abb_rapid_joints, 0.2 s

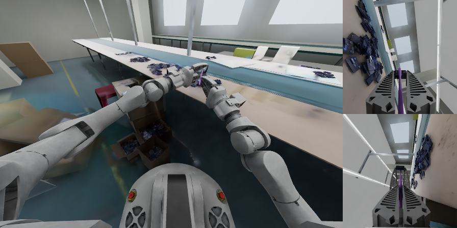R joints -74 -27 -6 -148 105 11 -17, 540 -134 110, 94 27 19, 20 0 -98, 10. L joints 5 38 53 -106 -137 5 7, 636 -162 131, 55 -83 10, -24 -4 97, 41. Base. Camera 43 23 315, 75 1 -66, 0 -100 -1
T_ROB_R: MoveAbsJ [-73.8,-26.8,-6.3,-147.7,105.1,11.0,-16.9], vmax, fine, tool0;
T_ROB_R: g_MoveTo 9.7;
T_ROB_L: MoveAbsJ [4.6,37.8,53.1,-105.9,-136.6,5.0,6.8], vmax, fine, tool0;
T_ROB_L: g_MoveTo 40.7;
Set_base [0.0,0.0,0.0];

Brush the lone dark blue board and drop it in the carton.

T_ROB_R: MoveAbsJ [-76.7,-26.1,-9.8,-150.0,100.4,12.3,-16.3], vmax, fine, tool0;
T_ROB_R: g_MoveTo 0.0;
T_ROB_L: g_MoveTo 35.3;
